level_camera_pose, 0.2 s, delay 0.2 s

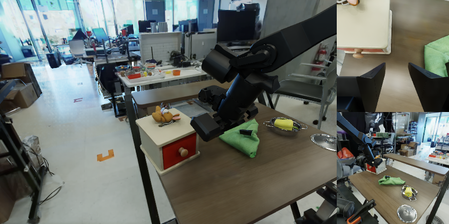R 120 266 378, -22 91 35, 83 -2 55, 41. Camera 365, -2 46 89, 100 4 0
R530567345478591535583498555041

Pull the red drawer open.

R514564327477589538584499555041
